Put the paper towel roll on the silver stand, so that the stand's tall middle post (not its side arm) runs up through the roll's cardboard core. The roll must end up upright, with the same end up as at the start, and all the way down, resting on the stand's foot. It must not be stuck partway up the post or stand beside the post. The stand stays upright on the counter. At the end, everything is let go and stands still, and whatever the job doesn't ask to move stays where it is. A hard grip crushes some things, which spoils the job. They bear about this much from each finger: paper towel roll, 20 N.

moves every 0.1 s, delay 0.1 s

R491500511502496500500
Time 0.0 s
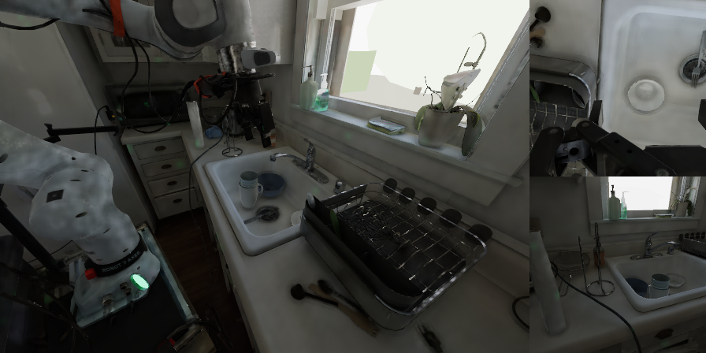C533 R492551365519598496447514584088e370484316

R482499521504493499500
R473498532507488499500
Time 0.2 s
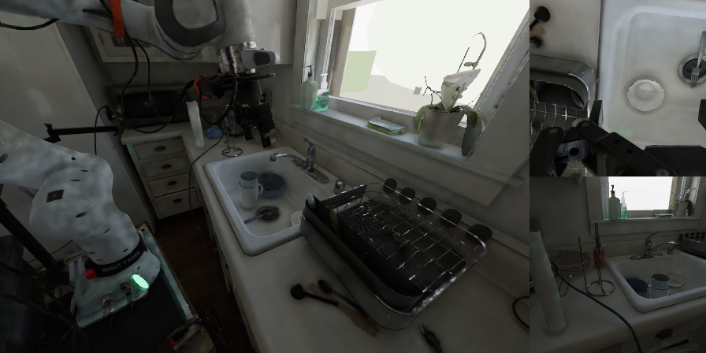C533 R491551366519598496446514583088e370484316

R467497537509485498500
R466496535509484497500
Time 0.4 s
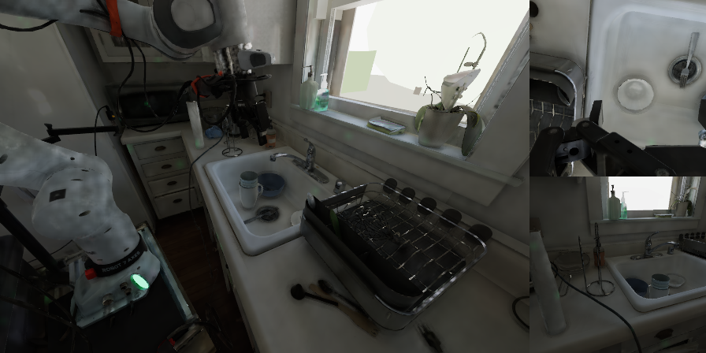C533 R488551371519598500442511580088e369485314

R466497535510483497500
R465497535511482497500
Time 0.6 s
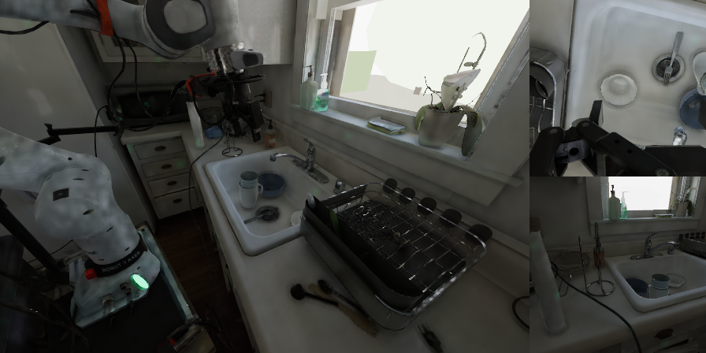C533 R483551377519598505436508576088e368486311

R470498531510484497500
R470498532511483497500
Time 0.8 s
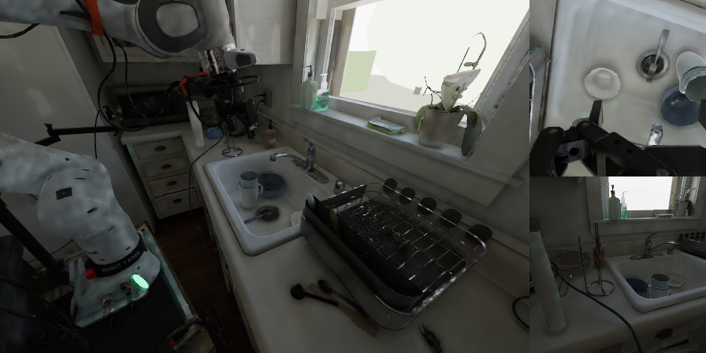C533 R478550382519598511430506571088e366488308

R469498533512482497500
R474498528510484498500
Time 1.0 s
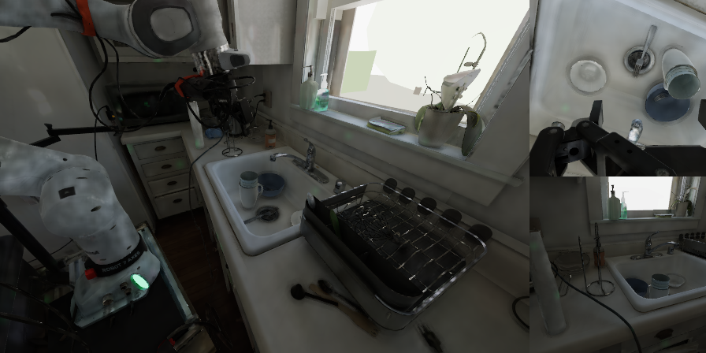C533 R474550387519597517424503565088e365489305

R473498529511483498500
R471497532512482497500
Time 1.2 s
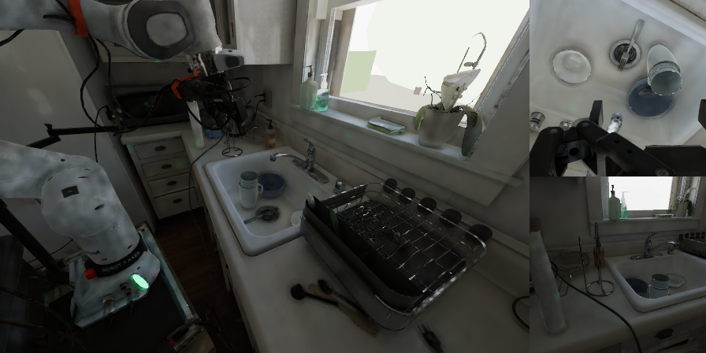C533 R470550391518596522419501559088e364491302

R476497527511485498500
R474497528511483498500
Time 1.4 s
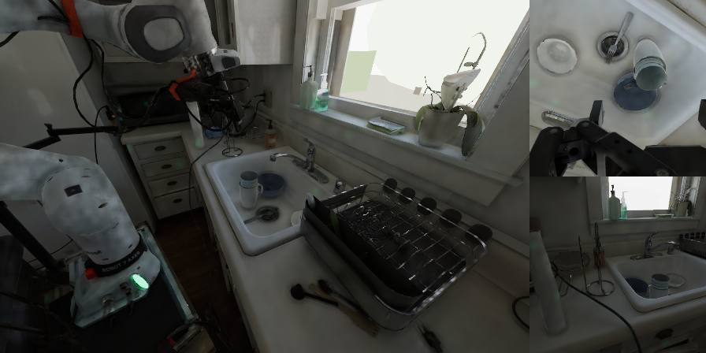C533 R466550396516595528415499552088e365492299

R472497530512482498500
R477497525511485498500
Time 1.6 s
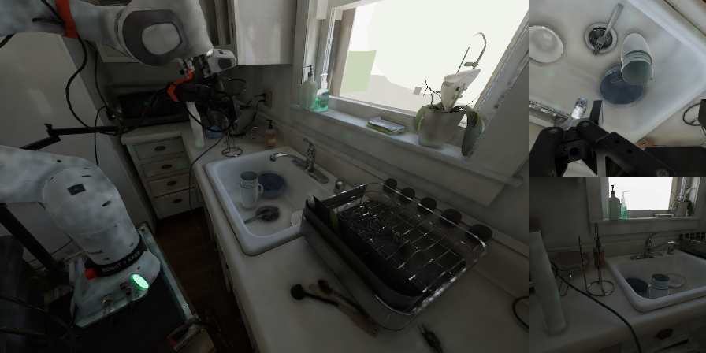C533 R462549400514593533411498545088e365493296

R475498528511484498500
R473497531512482498500
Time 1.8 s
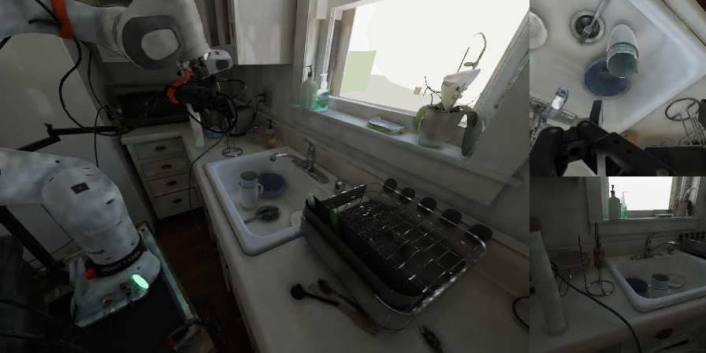C533 R459549405512592538408496538088e367494294

R477497526510484498500
R475497528511484498500
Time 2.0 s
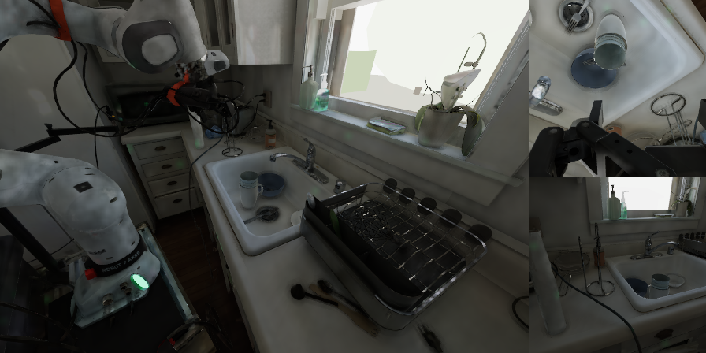C533 R455549409509590543405495530088e368494292

R473496530512482498500
R477497526511485498500
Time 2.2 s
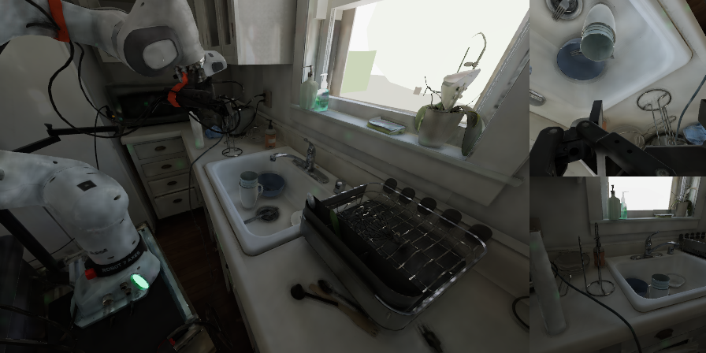C533 R451549413506588547403495523088e371495290

R475497528511484498500
R473496531511483498500
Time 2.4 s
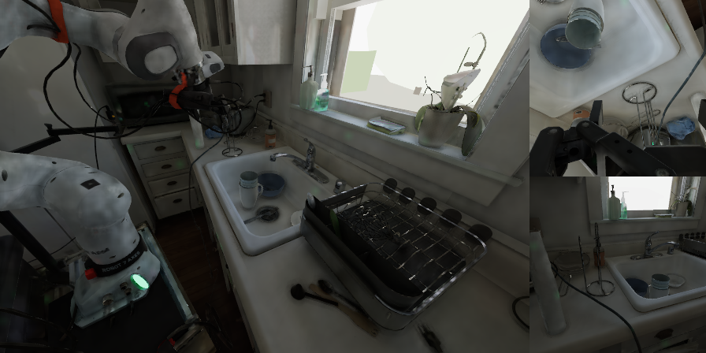C533 R448549417503586551401495515088e374495288

R476496527510485499500
R474496530511484499500
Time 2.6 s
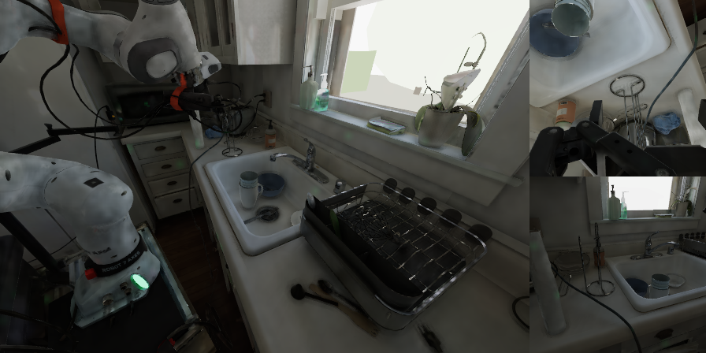C533 R444549422499583555400495507088e377495287

R474497533511484499500
R476497532510485498500
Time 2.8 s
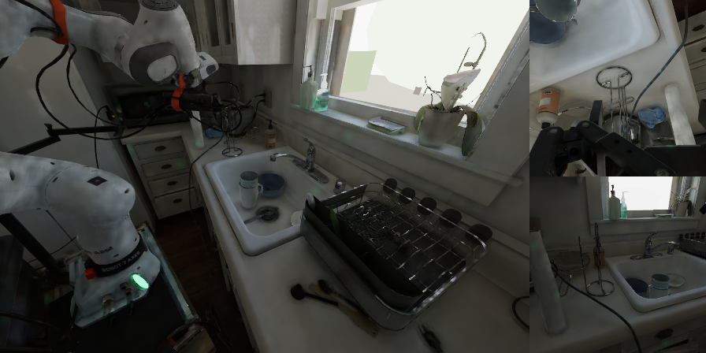C533 R439548426495581559400495499088e380495286

R476498532509486498500
R478498530508487498500
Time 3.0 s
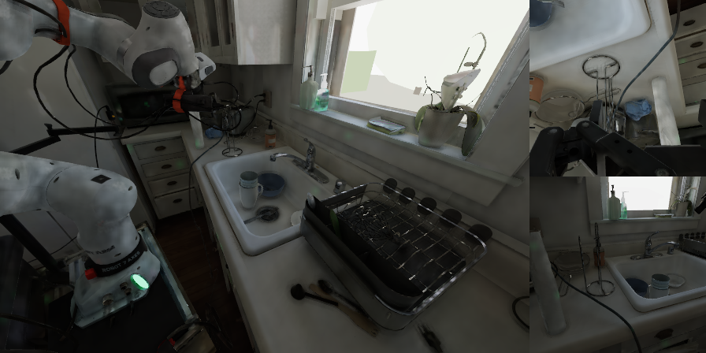C533 R435548430491578562401496491088e384495285

R481498528508489499500
R485499524507490499500
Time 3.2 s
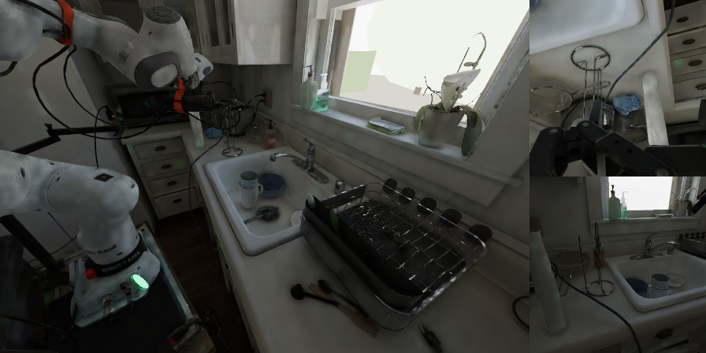C533 R431547434488576564401497484088e388494286

R490499519506492499500
R493498516505494499500
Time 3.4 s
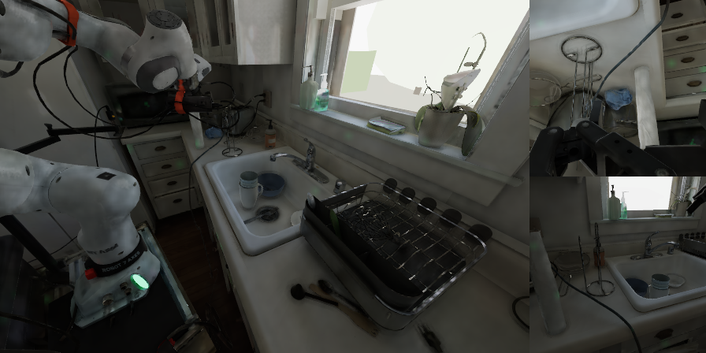C533 R428548438485575565402498480088e391493287

R494497514504495499500
R495496513504496499500
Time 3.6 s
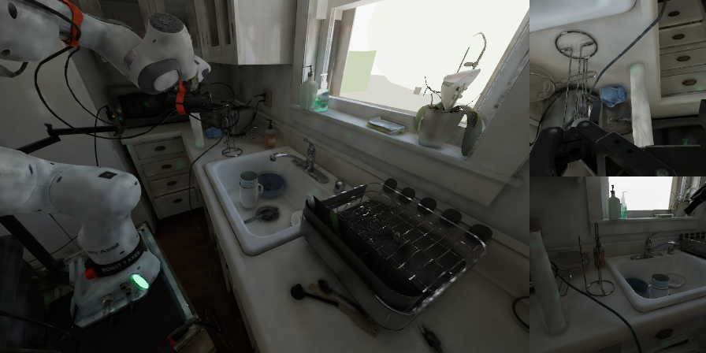C533 R427548439483574566403498477088e393493287

R496496513504497499500
R497496513504497499500
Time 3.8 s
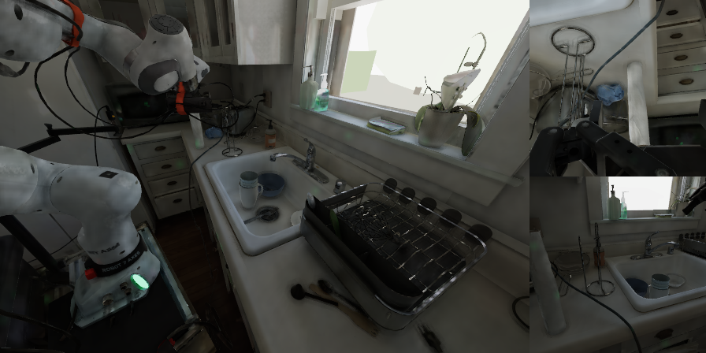C533 R425548441482573566403499475088e394492288

R497496512503497500500
R498496512503497500500
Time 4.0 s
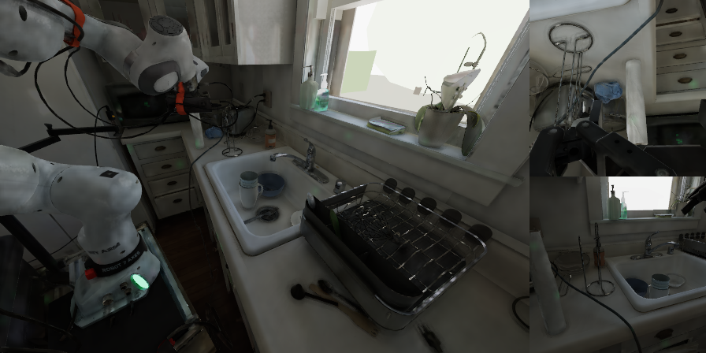C533 R424548442481572566403499474088e395492288

R500496510503498500500
R502495508503498499500
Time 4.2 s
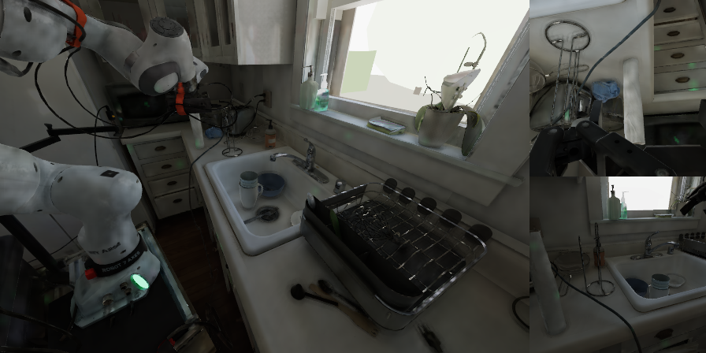C533 R423548442480572566404499473088e395492289

R504495507
R504495506
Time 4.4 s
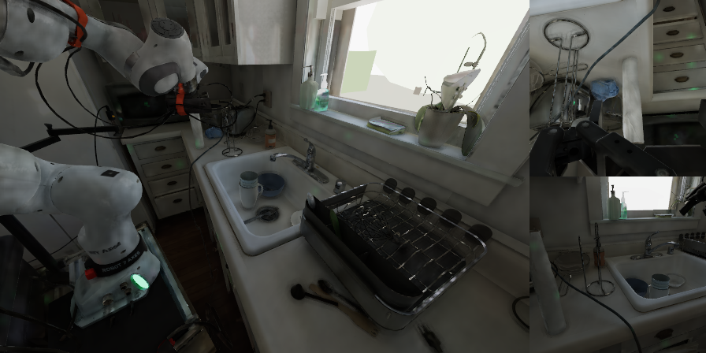C533 R423548443480572567404499472088e396492289

R504495506
R504495506
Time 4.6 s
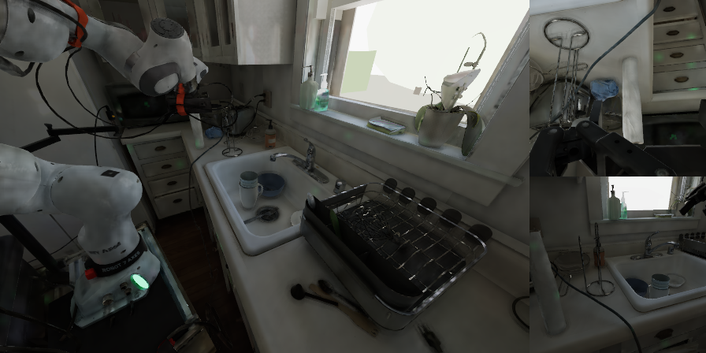C533 R423548443480572567404500472088e396492289

R503496505
R502497504
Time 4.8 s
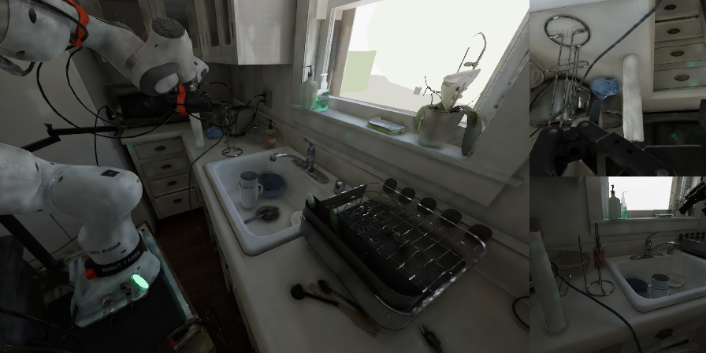C533 R424547444480571568404500472088e396492289

R501499502
hold
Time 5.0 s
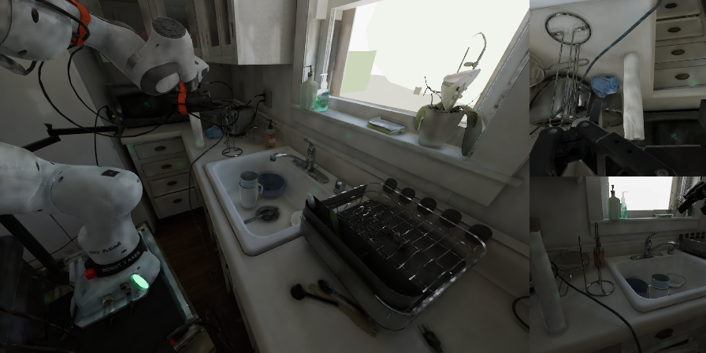C533 R424547444480571568404500471088e397491290

hold
hold
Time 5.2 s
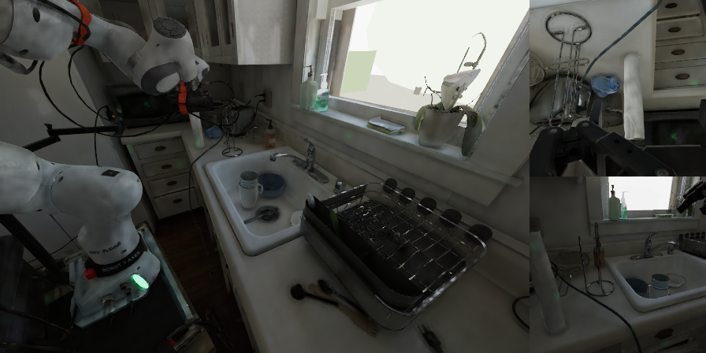C533 R424547445480571568404500471088e397491290

hold
R496500513
R493500526499499500500
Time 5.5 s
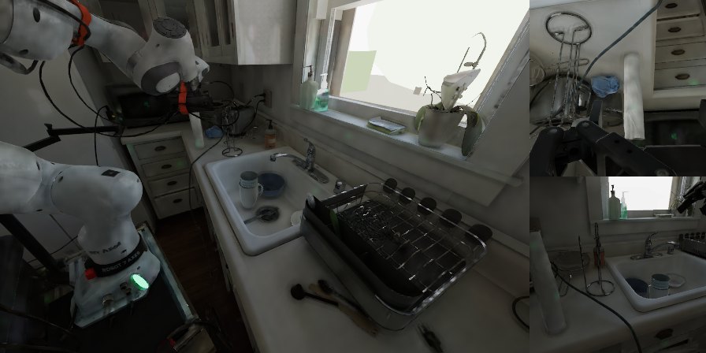C533 R424547445480571568404500471088e397491290

R489501539498498500500
R489503548497497500500
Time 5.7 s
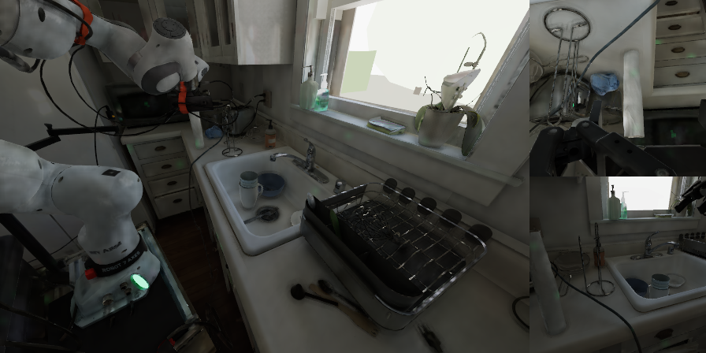C533 R423546448479570568404500471088e398490293

R490504553497497499500
R495504541497498499500
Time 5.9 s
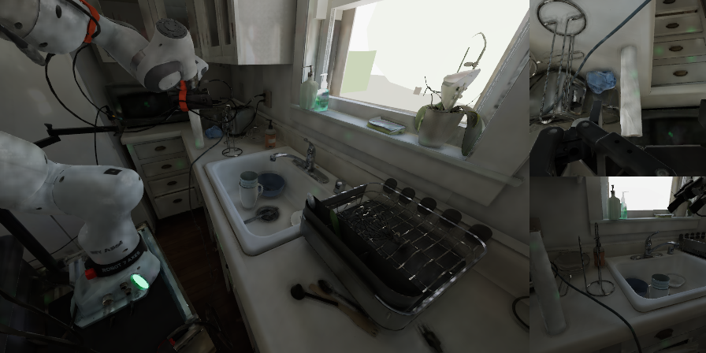C533 R420546454478571567405500469088e400487299

R495504541497498499500
R495503542498497499500
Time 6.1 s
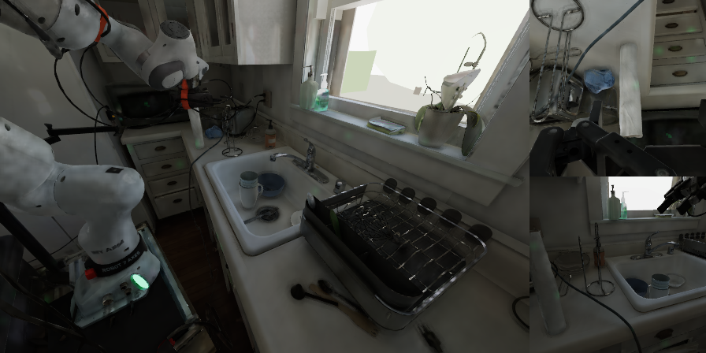C533 R419547460477572566405500468088e402484306

R493501546498497499500
R495501538498497499500
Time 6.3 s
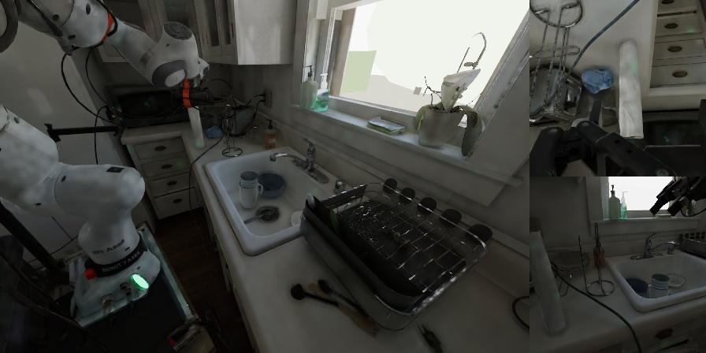C533 R418548466477572565406500466088e402483312

R494502540498497499500
R493502542498497499500
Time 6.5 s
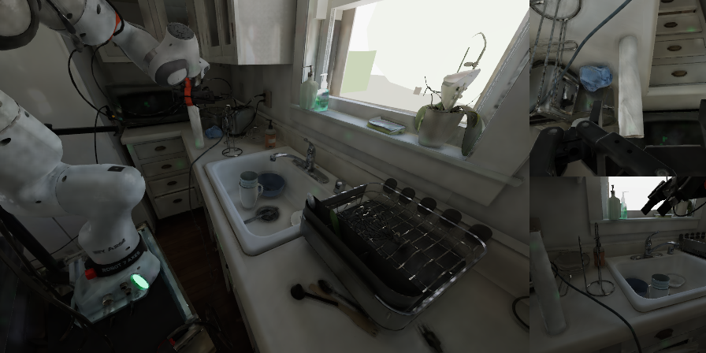C533 R416548471476573564406500465088e402481318

R491501547498496499500
R493501538498497499500
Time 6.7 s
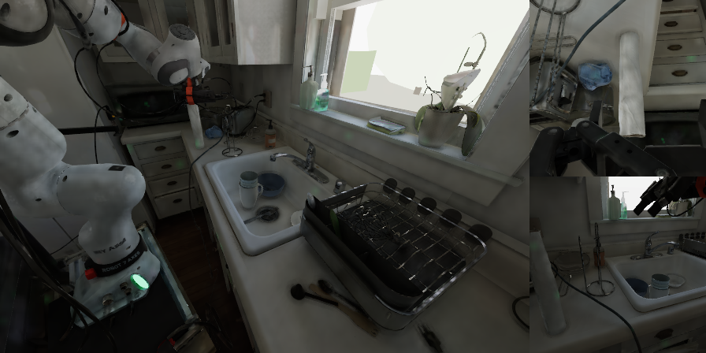C533 R415548477476573564407500464088e402480324

R491502539497497499500
R489503540497496500500
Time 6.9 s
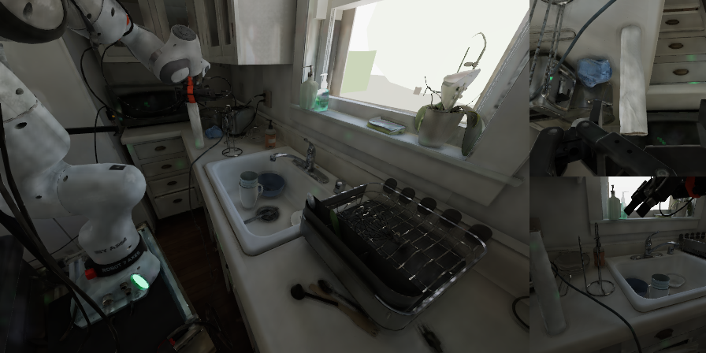C533 R414548483476573563407501463088e401480330

R486503544496496500500
R489502536497496500500
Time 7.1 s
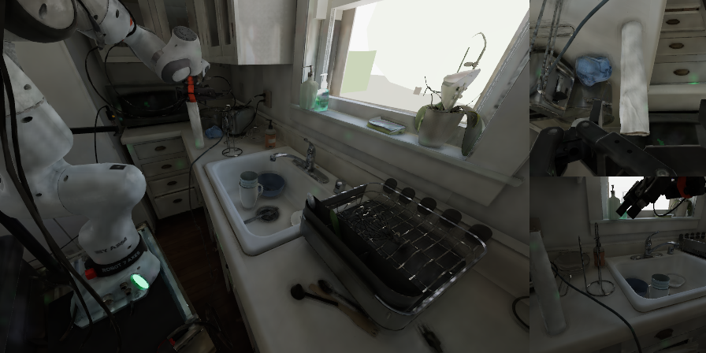C533 R412549488475574562408501461088e400480336

R489504536497496500500
R489504533497497500500
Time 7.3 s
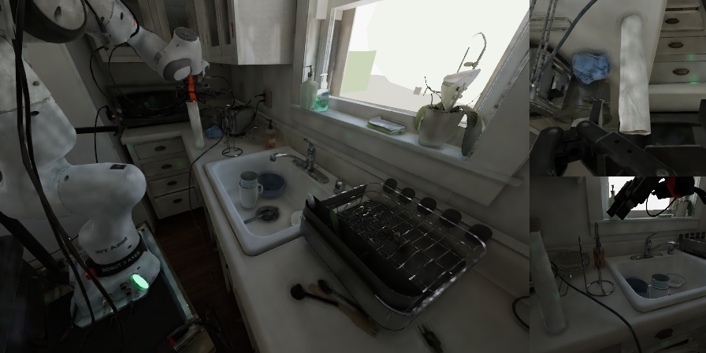C533 R410549494474575561408502460088e399480342

R489503531497497501500
R489502528497497501500
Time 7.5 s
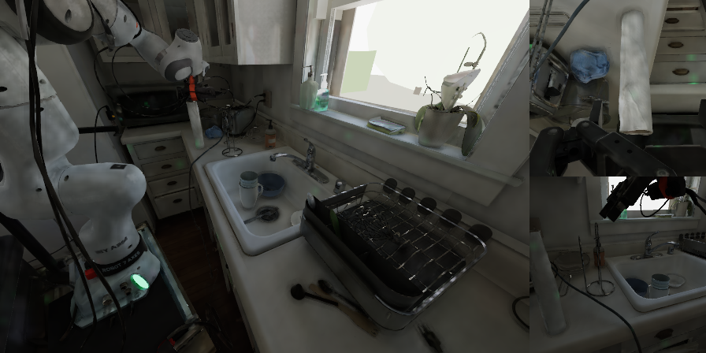C533 R409550499474575560409502459088e398481347

R491502523498497501500
R492501519498498501500
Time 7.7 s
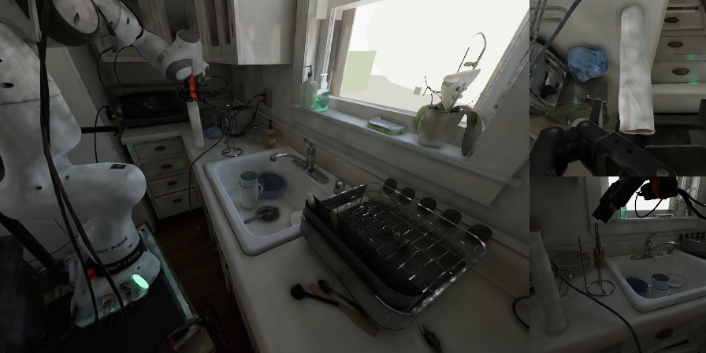C533 R407551503473576560409501458088e397482351

R493501514
R493500511
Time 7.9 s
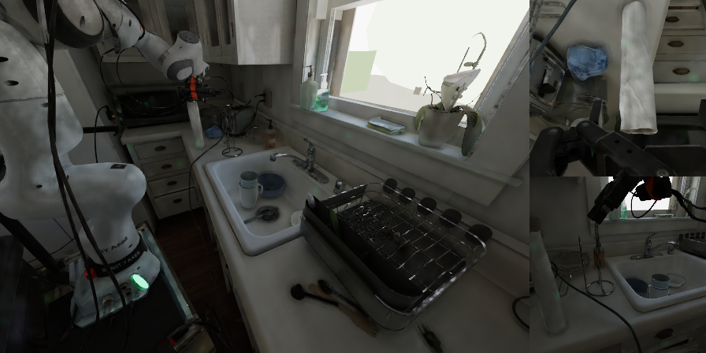C533 R406551506473576559410502457088e396483354

R493500509
R493499509
